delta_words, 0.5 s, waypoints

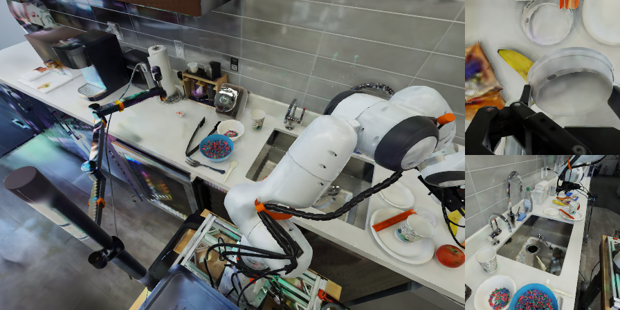R 807 718 406, 41 91 10, -23 0 97, 82. Camera 1052, 0 76 65, 100 0 0

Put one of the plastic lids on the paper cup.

R left 114 up 5 near 86 cw 4 close 10
